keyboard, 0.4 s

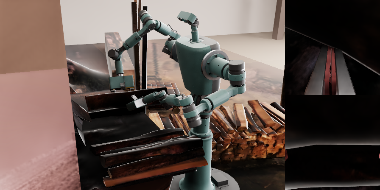R -117 726 1910, 15 86 -50, -96 0 -29, 86. L -77 734 1794, -63 52 58, 68 0 74, 0. Camera 823, 0 34 94, 100 0 0

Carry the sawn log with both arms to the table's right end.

R> a9 w21 q1 L> a8 w21 q1
